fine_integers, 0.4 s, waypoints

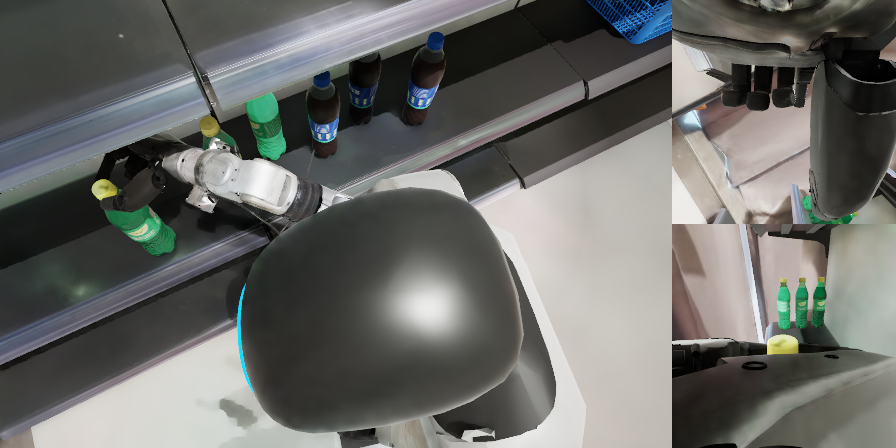R 422 -304 239, 95 28 -11, 28 -96 -2, 28, tips -44 81 193, -45 124 200, -40 77 130, -64 82 125, -80 90 121. L 310 195 156, 84 -52 -15, 54 81 24, 104, tips 6 43 197, 11 170 209, 21 89 128, 40 92 130, 61 100 128. Camera 114 28 785, -6 -38 -92, -99 14 0
42181,-30444,23934,-21795,-2873,-19483,2801,-4352,8088,19295,-4457,12397,20016,-3977,7695,12960,-6388,8195,12450,-8045,8970,12110,30961,19482,15643,6689,15929,-2246,10400,562,4349,19707,1066,16969,20885,2109,8917,12753,3983,9195,12952,6098,9967,12834

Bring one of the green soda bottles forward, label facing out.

42232,-31140,22918,-21794,-2878,-19512,923,-4357,8061,19306,-4458,12400,20018,-3977,7695,12960,-6388,8195,12450,-8045,8970,12110,30964,19484,15650,6687,15927,-2245,10400,561,4349,19708,1066,16969,20885,2109,8917,12753,3983,9195,12952,6098,9968,12833
